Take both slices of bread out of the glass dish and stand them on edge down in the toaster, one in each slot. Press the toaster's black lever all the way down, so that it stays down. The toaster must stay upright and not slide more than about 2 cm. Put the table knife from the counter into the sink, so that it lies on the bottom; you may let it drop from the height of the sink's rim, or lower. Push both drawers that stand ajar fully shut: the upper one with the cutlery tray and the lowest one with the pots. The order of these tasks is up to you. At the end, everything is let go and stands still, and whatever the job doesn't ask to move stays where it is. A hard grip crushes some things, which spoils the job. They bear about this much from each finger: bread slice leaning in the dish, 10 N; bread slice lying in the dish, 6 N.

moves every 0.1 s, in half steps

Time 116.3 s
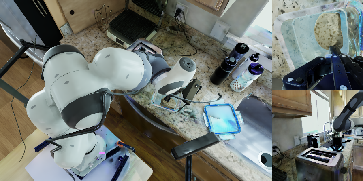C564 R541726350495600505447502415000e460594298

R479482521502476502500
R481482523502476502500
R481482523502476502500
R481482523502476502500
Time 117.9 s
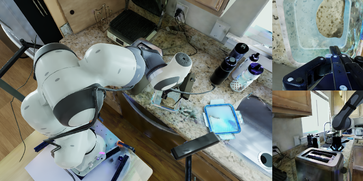C564 R535724353493600505460501408000e456593299

R506502501
R506504499
R504504499
R504506499
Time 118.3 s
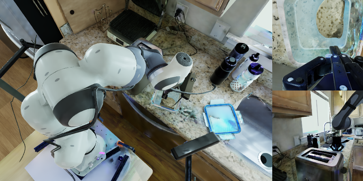C564 R536723353493600505460501408000e456593299

R502506502
R502506502
R503506504
R503506504
R495504505500496502500
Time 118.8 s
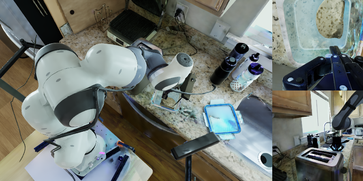C564 R536724353492600505460501408000e456593299

R488504504500494502500
R482502505498490502500
R479500505498490502500
R477500507498490502500
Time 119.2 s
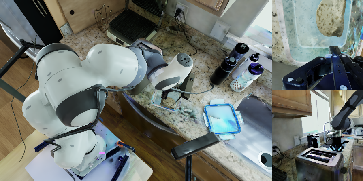C564 R534725353490599504464500407000e457593299

R479498507500490500500
R482498505500494500500
R486498502
R488498500
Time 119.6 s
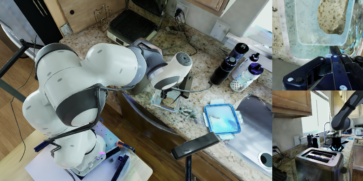C564 R533725354489599504466500406000e457593299

R490498499
R490498499
R490498499
R492498497
R493498495
R495496495
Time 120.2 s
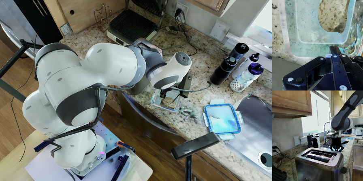C564 R532725354489599504467500406000e457593299

R497496494
R499494494
R499494496
R501496496
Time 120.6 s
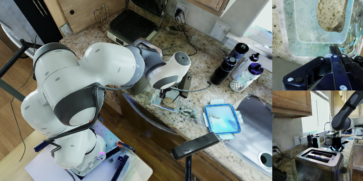C564 R532724354489599504467500406000e456593299

hold
hold
hold
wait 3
R503502504
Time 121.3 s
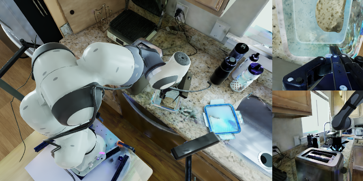C564 R532724353490599504467500406000e455593299

R501502504
R503502504
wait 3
R496520503
R493536505500502500500
R489554508
R487566508498504502500
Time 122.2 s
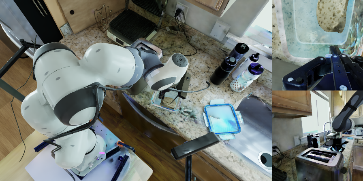C564 R531728354491599505467501406000e456593299

R491570507498506502500
R497568505496506501500
R500554502496504501500
R502548502
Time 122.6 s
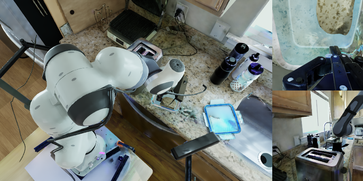C564 R529736355490599505466502406000e462595300

R504540501
R506536501
R504532501
R504530501
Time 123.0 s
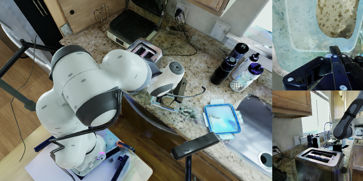C564 R529740355489599505466502406000e466596300

R506528501
R506524499
R506522499
R506520501
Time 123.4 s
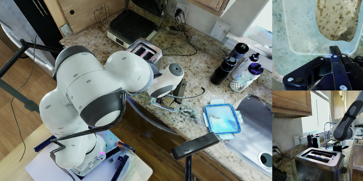C564 R529742354489599505466501406000e468597300

R508518501
R508516501
R508514503
R507512503
